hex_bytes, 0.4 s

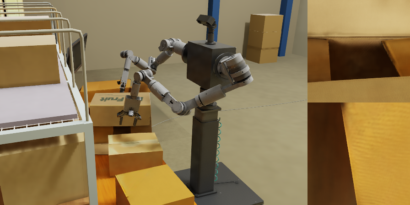R -257 764 2222, -20 90 -39, -4 39 92, 74. L -167 784 1742, -22 96 19, -97 -20 -15, 74. Camera 992, 0 34 94, 100 0 0

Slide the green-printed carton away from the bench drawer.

7FC8008048008008000007F17F980F7FB8037FF000
